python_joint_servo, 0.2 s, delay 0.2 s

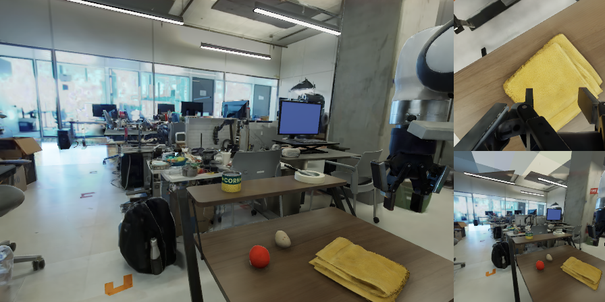R joints 0 15 1 -131 1 144 27, 523 17 203, -4 3 -100, 44 90 1, 52. Camera 272 541 385, 90 -40 -18, -40 -92 4
arm.servo_j([0.000, 0.268, 0.020, -2.279, 0.009, 2.515, 0.471])
arm.gripper.move(0.052)

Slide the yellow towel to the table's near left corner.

arm.servo_j([0.041, 0.460, -0.007, -2.173, -0.026, 2.633, 0.587])
